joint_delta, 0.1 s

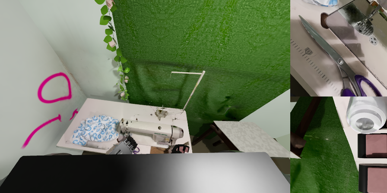R joints 79 -60 -130 -89 18 -2 -72, 256 -320 81, 15 2 -99, 98 11 15, 24, tips -21 91 163, -24 136 163, -40 138 123, -37 151 93. L joints 108 102 86 55 -117 -59 -1, 286 138 89, -4 -73 -68, -100 0 5, 78, tips -27 -96 159, -7 -178 185, -14 -201 161, -14 -218 131. Torso joints 73. Base. Camera 109 1 972, 65 -1 -76, -1 -100 0

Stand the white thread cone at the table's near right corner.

R501499499504499497501499t499500500m501501501r500500500 L500500500500500500500499t500500500i500500500m501499500r500500500 B500500500
